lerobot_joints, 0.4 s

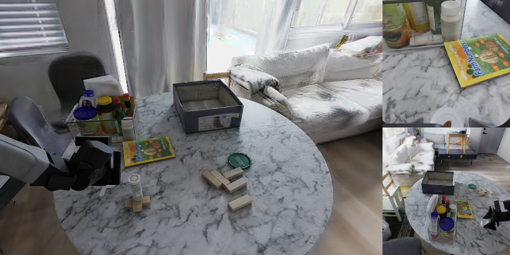R joints -15 100 43 11 -41 -33, 388 -11 36, 68 49 -54, 58 -82 -1, 69. Camera 148 -518 583, 67 47 -58, 58 -81 1
{"j1.pos": -15.4, "j2.pos": 100.5, "j3.pos": 43.4, "j4.pos": 11.0, "j5.pos": -40.7, "j6.pos": -33.5, "grip.pos": 94}

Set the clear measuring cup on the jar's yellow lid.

{"j1.pos": -15.1, "j2.pos": 100.5, "j3.pos": 43.7, "j4.pos": 10.8, "j5.pos": -39.4, "j6.pos": -31.8, "grip.pos": 95}
